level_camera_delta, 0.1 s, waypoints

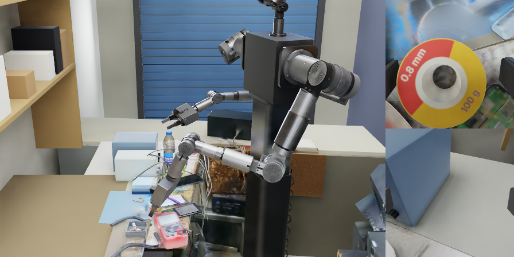R -133 774 2180, -87 37 -32, -36 -2 93, 80. L -144 891 1535, -40 90 14, 34 0 94, 67. Camera 927, 0 34 94, 100 0 0

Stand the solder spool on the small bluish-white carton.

R499498500500500500500 L500500498500500500486
